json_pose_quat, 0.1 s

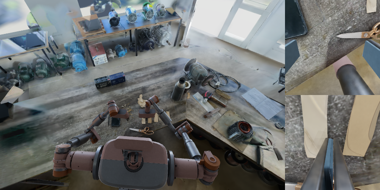R 465 -51 35, -2 2 -100, 12 -99 -2, 0. L 391 143 171, 4 -18 -98, -12 -98 18, 78. Camera -128 -39 1388, 53 3 -84, 7 -100 1
{"right": {"position": [0.465, -0.051, 0.035], "rotation": [0.011, -0.998, -0.058, 0.009], "gripper": 0.000}, "left": {"position": [0.391, 0.143, 0.171], "rotation": [0.090, 0.994, -0.056, 0.024], "gripper": 0.078}}

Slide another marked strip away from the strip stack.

{"right": {"position": [0.504, -0.140, 0.029], "rotation": [0.044, -0.995, -0.084, 0.012]}, "left": {"position": [0.391, 0.143, 0.170]}}
